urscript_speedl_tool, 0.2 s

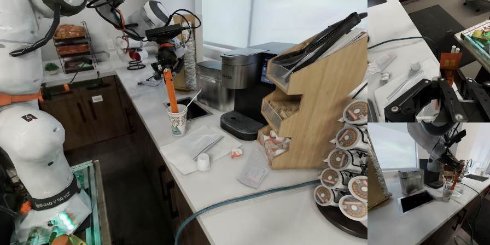R -72 214 702, 5 57 -82, -99 13 3, 20. Camera 475, -4 50 87, 100 7 0

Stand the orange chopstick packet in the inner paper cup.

speedl(in_tool([-0.023, 0.000, 0.017, 0.00, 0.00, 0.00]), a=5)
rq_move(255)
